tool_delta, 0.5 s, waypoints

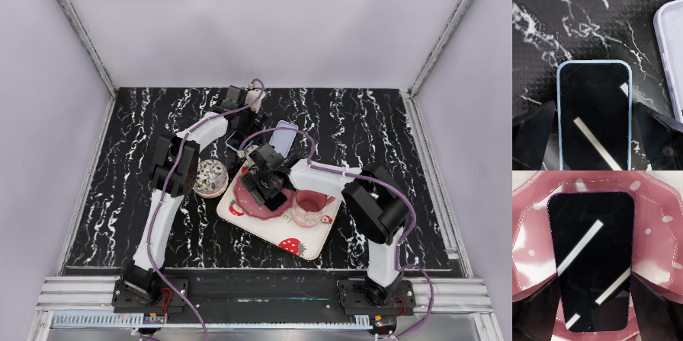R 28 928 464, -30 89 35, 75 -1 67, 72. L -21 940 723, 43 72 55, 80 -1 -61, 87. Camera 959, 0 86 50, 100 0 0

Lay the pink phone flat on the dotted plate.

R500500500500500500516 L500500500500500500449
